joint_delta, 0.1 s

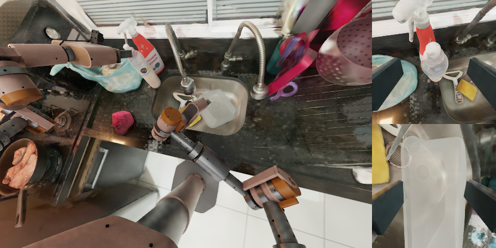R joints 142 -103 -146 -71 -6 102 1, 521 -62 175, 62 -27 -74, 53 -56 64, 68. L joints -141 -68 149 -119 -20 97 -57, 593 235 423, 70 -12 -71, -18 -98 0, 78. Camera 303 -149 752, 21 25 -95, 22 -96 -20

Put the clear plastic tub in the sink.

R511499468597527411551480 L499501500498503500500501
